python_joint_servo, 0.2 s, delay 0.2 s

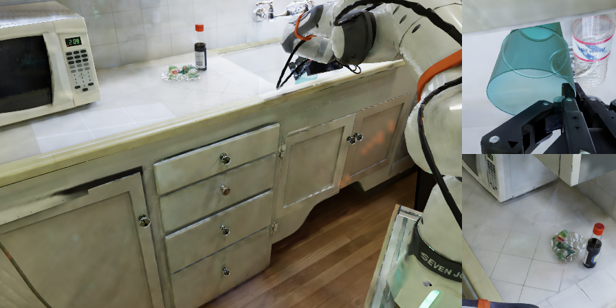R joints -51 68 -5 -53 25 154 -33, 544 -729 -25, 41 -36 -84, 62 78 -3, 6. Camera 107 510 484, 42 -71 -56, -86 -51 0
arm.servo_j([-0.884, 1.194, -0.093, -0.924, 0.444, 2.681, -0.575])
arm.gripper.move(0.006)

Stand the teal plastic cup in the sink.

arm.servo_j([-0.875, 1.303, -0.103, -0.794, 0.439, 2.702, -0.551])
arm.gripper.move(0.000)
